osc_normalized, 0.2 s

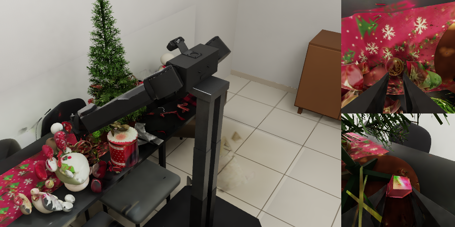R 672 -47 788, 68 64 -37, 69 -73 1, 48. L 639 310 846, 23 7 -97, -14 -99 -11, 31. Base. Camera -713 1194 2069, 52 -64 -56, -78 -62 0

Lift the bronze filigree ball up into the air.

[0.000, 0.000, 0.000, 0.000, 0.000, 0.000, 0.15, 0.000, 0.006, -0.005, -0.001, 0.014, 0.006, 0.16, 0.000, 0.000, 0.000]
